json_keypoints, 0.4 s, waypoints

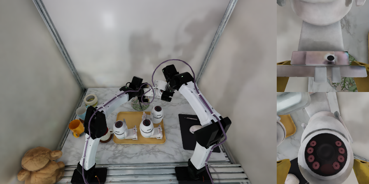R 412 -184 296, 55 -1 -84, 79 -30 53, 93. L 484 -64 208, 53 -57 -63, -77 -2 -63, 88. Camera -116 -2 841, 69 1 -72, -1 -100 -2
{"right": {"points": [346.4, -182.5, 396.5, 367.5, -167.1, 266.5, 457.1, -201.1, 326.0]}, "left": {"points": [420.4, 4.5, 283.4, 441.9, -65.5, 174.1, 525.4, -63.3, 242.3]}}

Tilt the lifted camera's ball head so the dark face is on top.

{"right": {"points": [347.5, -183.9, 398.6, 370.7, -167.1, 269.1, 459.3, -202.5, 329.7]}, "left": {"points": [422.0, 3.3, 281.9, 459.0, -67.0, 185.9, 511.1, -65.5, 228.4]}}
